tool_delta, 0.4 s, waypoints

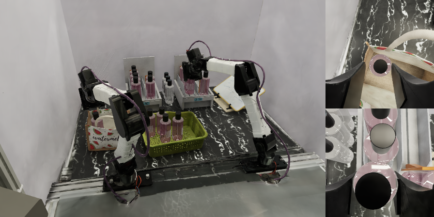R 164 584 1246, -12 55 83, 99 -2 16, 52. L -333 576 922, -34 58 74, 91 -1 43, 42. Camera 776, 0 54 84, 100 0 0

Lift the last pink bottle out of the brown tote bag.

R506500499501504501459 L499500500501499500499
